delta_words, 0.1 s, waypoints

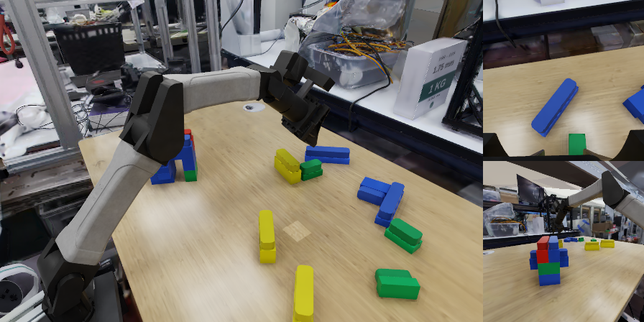R 155 405 702, 66 66 36, 43 7 -90, 46. Camera 514, -3 55 83, 100 5 0

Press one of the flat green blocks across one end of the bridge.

R right 3 down 29 near 15 tipnear 5 cw 1 tipleft 2 open 1
